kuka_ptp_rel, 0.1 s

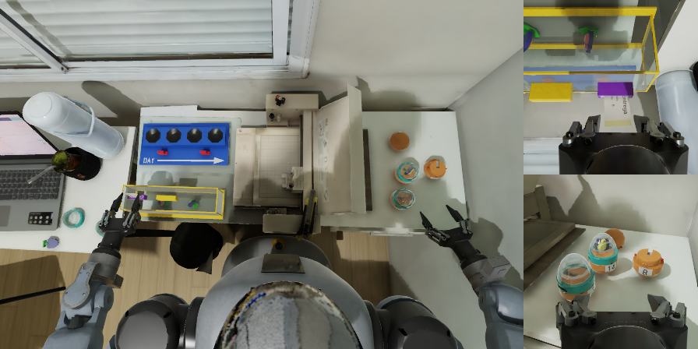R joints -137 50 71 106 48 11 -30, 249 -479 56, 83 23 -51, 26 -96 0, 82. L joints 151 -58 -79 -131 124 7 -9, 271 437 155, 90 -2 -43, 3 100 1, 48. Camera 145 9 1002, 22 5 -97, 1 -100 -5

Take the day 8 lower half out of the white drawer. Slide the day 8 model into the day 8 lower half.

R: GRIP(81.4)
L: PTP_REL {A1 0.22, A2 -0.20, A3 -0.16, A4 -0.08, A5 -0.09, A6 0.05, A7 -0.09}
L: GRIP(48.1)
